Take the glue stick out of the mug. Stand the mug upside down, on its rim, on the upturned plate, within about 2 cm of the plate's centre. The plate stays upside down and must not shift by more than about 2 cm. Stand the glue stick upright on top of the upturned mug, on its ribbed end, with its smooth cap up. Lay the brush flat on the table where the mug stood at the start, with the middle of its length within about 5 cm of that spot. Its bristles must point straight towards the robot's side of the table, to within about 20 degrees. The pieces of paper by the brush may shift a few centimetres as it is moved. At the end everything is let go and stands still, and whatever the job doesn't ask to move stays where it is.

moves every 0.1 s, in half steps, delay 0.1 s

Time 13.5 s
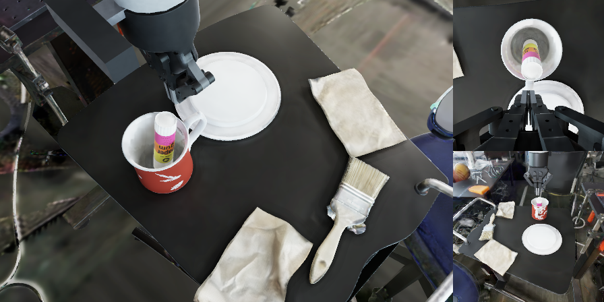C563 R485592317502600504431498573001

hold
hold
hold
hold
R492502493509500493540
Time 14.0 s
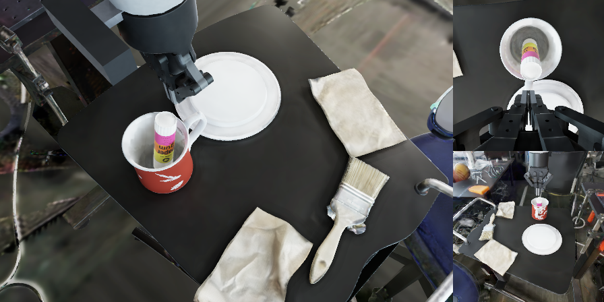C563 R485593317502600504431498573001

R487504487515500483540
R487504489515500483540
R483506487519502479540
R481508487522502477540
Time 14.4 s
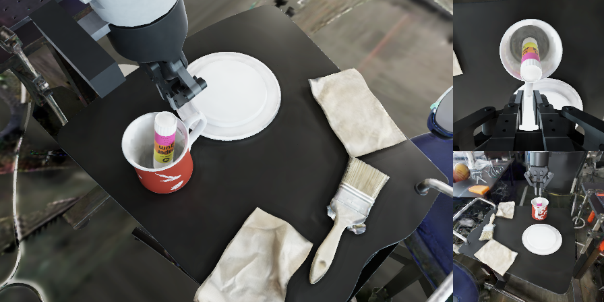C563 R484593316507599508431499573020

R481508487521502479528
R481508489522500477514
R483508487521500479514
R485508487519500479506
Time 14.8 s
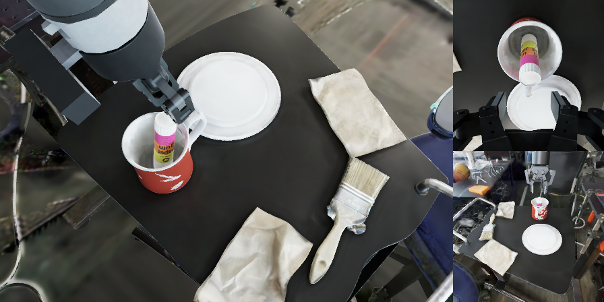C563 R481593315516597517432499573052

R485508487517500481500
R487506489515502483500
R489506489515502485500
R489506491515500487500
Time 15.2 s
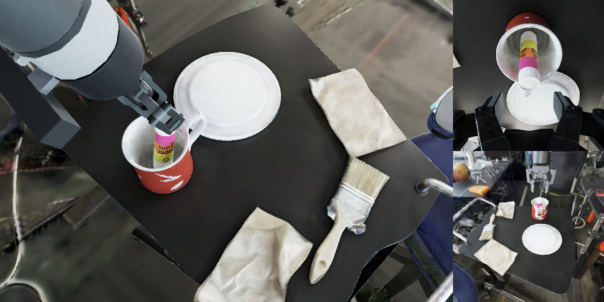C563 R479594313524594524431499573055

R491506491513500487500
R491506491513500489500
R493504491511500489500
R492504493509500491500
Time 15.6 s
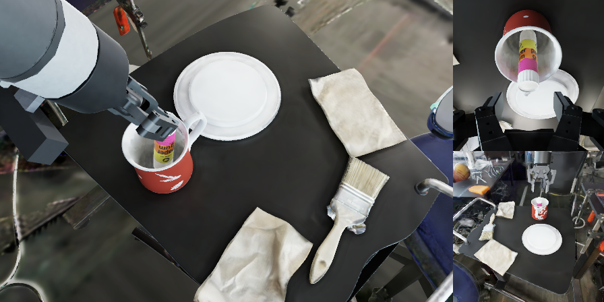C563 R478595312530591529432499573055

R494504494509500493500
R494504494507500492500
R494504494506500494500
R494504494506500494500
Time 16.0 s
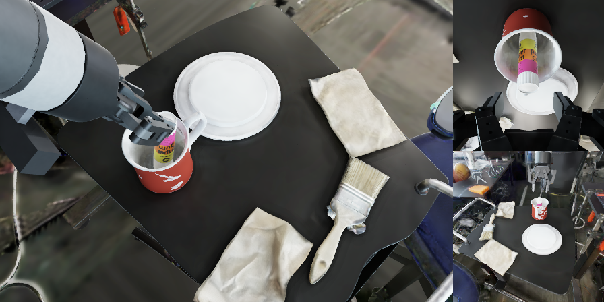C563 R477595312532589532432499573055

R494504494506500494500
R494504494509500493500
R494504494509500493500
R496504496509500493500
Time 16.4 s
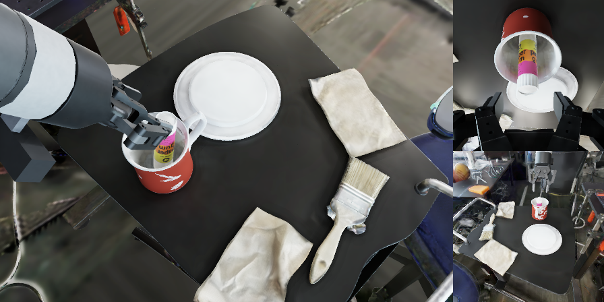C563 R476595311535587534432499573055

R496502496507500492500
R496502496506500494500
R496502496506500494500
R496502496504500496500
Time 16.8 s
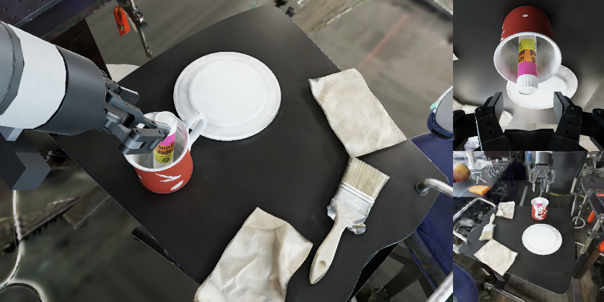C563 R476595311538585537431499573055

R498502496
R498502498
hold
hold
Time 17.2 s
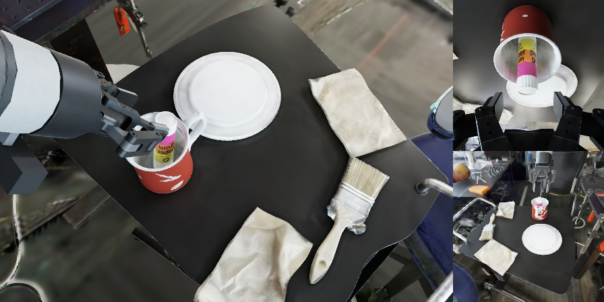C563 R475595310539584537431499573055

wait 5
R508522505
R523560518
R530580526
R526570526
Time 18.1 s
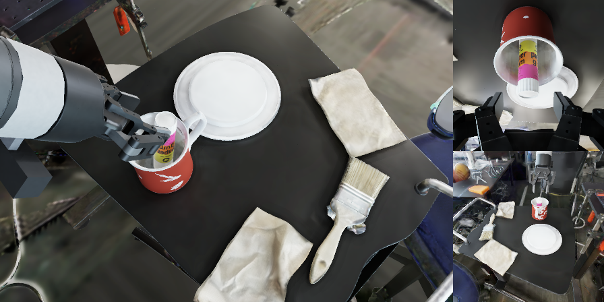C563 R477599311539584538431499573055

R519550521
R511528515
R505514510
R504508506
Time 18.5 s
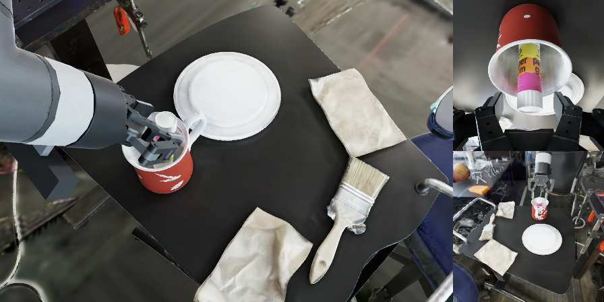C563 R479605313539584537431499573055

R502504504
hold
hold
hold
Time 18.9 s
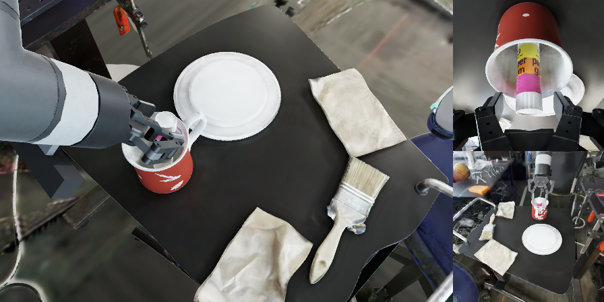C563 R479606313538584538431499573055

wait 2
R500498500500500500460
R500498498500500500460
R500498498500500500460
hold
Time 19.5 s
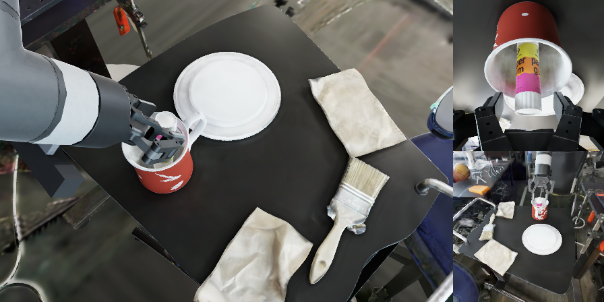C563 R479606314538584538431498573043

R500498498500500500460
R500498498500500500472
R500498498500500500472
R500498498500500500472
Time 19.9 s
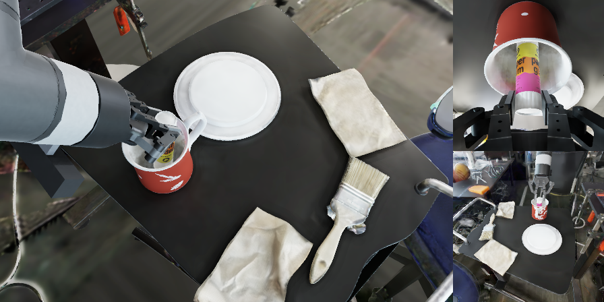C563 R479606314538584538431498573028

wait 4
R500490500
R500478500
R502468500
R502462500
R504458500
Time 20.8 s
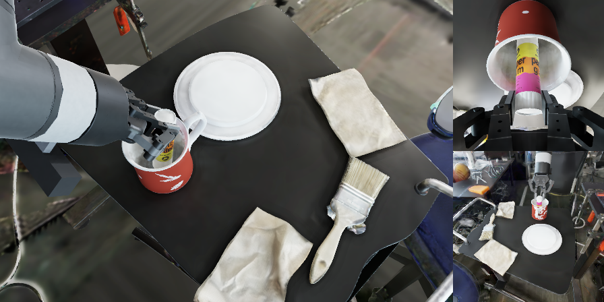C563 R479603313538584538431498573028

R506456502
R508456503
R510456503
R512456503
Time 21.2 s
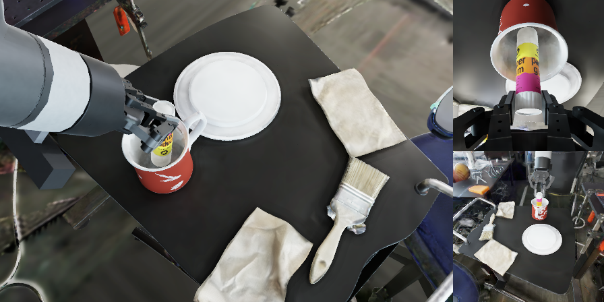C563 R480598313538584538431498573028

R514456503
R514458503489500511490
R514458503481500521490
R516460503470500532490
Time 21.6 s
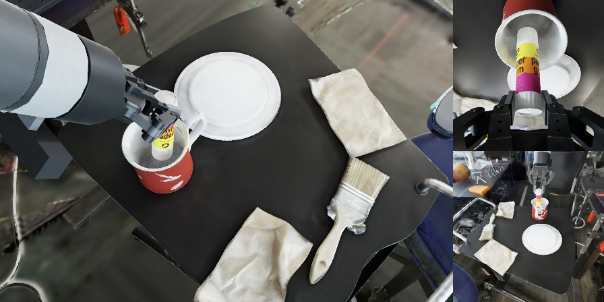C563 R481593314537585537431498573028

R516462503463500538490
R518464503459500543490
R518464503457500545490
R520466503455500545490
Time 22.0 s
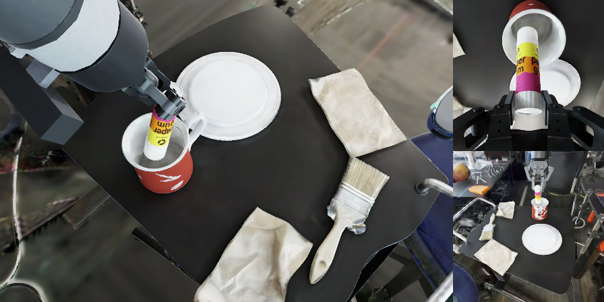C563 R483588314522595523432498573028

R520466503455500547490
R522466503455500547490
R524466502455500547490
R528466502455500545490
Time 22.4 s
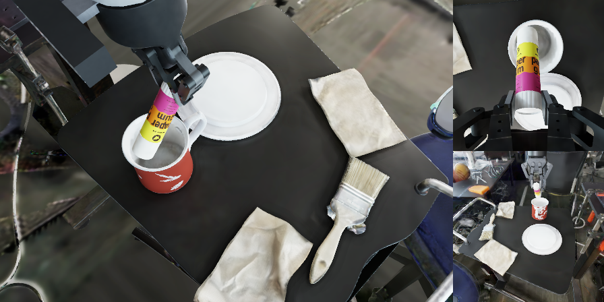C563 R486584314502600505432498573028

R530466502453500545490
R524474502464500534490
R516484501474500524490
R510494501485500513490
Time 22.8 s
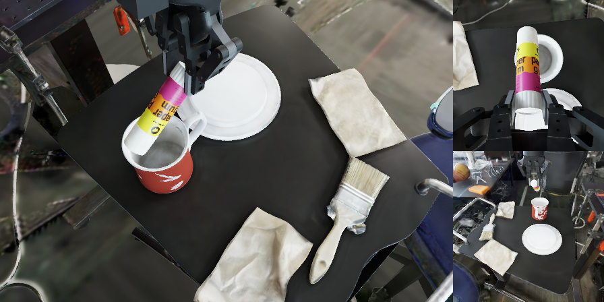C563 R489580314486598488432499573028

R504500500493500508490
hold
R500504500
R500504500
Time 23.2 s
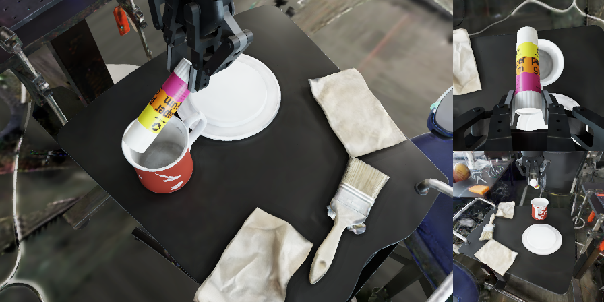C563 R489579314483597485432500573028

R500504500
hold
hold
hold
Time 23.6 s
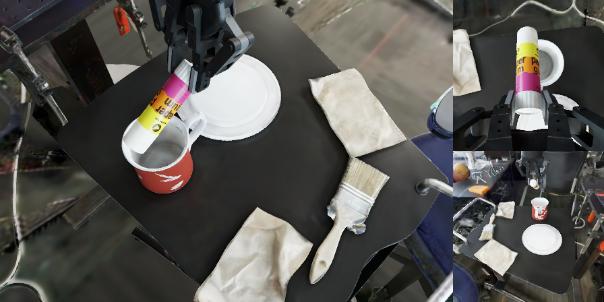C563 R489580314482597485432499573028

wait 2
R506504498500500502490
R524518494497502508490
R551542487495504518490
R583570486488506527490
R617602486481506537490
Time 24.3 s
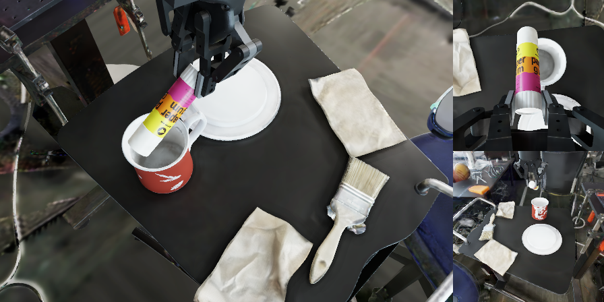C563 R493583313478596484433497574028

R647630496473504544490
R668656511465502548490
R676674530457498547490
R638640529464496536490
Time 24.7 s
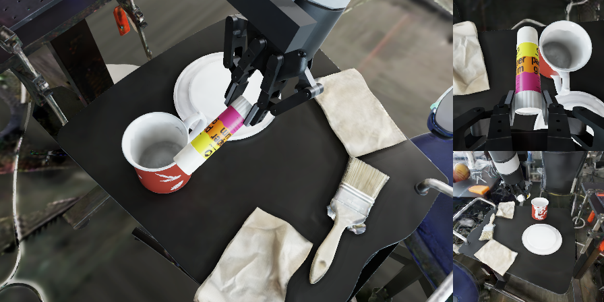C563 R508596313463590476435493576028

R631642543462494532490
R619636552462490526490
R609630555464490522490
R587606550469490516490
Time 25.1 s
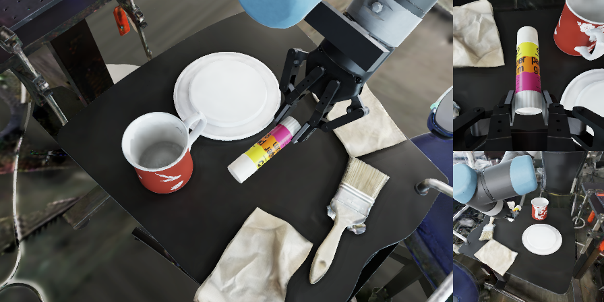C563 R526616318450577460434496575028

R558574536479492511490
R535544522487496507490
R517524513494498504490
R508512507
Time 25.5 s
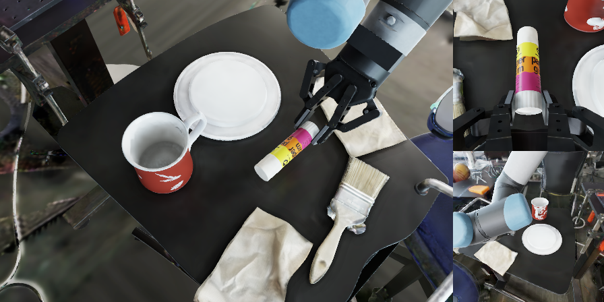C563 R533624322448571453432499573028

R504506504
hold
hold
hold
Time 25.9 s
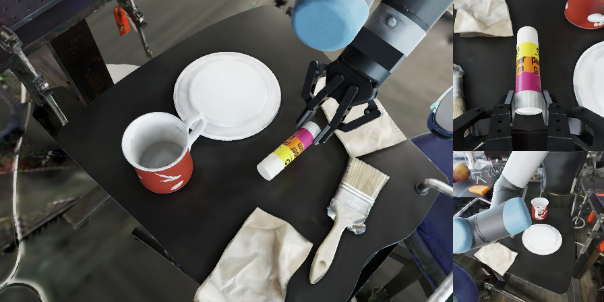C563 R534625322448571452432499573028

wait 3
R500510498
R500528498
R500538498
R500534498
R500526498
